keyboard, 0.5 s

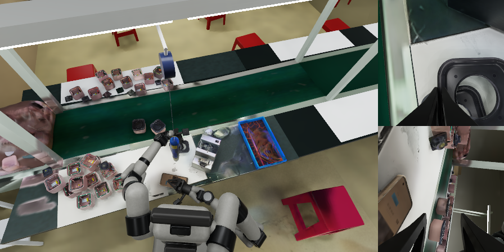R -90 1212 345, -89 18 41, -19 -98 2, 39. L -29 1252 640, 53 84 14, 14 7 -99, 5. Camera 1304, 1 86 51, 100 -2 0

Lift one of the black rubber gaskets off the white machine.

R> a3 r7 e2 j1 L> a16 r8 s14 k1 e1 l3 x5
